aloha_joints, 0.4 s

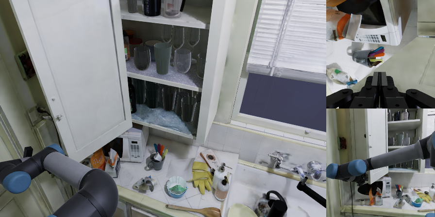R joints -144 -88 103 -91 -154 16, 426 204 378, 44 -79 -42, 21 -37 91, 1. Camera -410 -16 1192, 78 -24 -58, -30 -96 1
[-2.511, -1.528, 1.803, -1.585, -2.687, 0.282, 0.02]

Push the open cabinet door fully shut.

[-2.514, -1.614, 1.881, -1.551, -2.684, 0.312, 0.00]
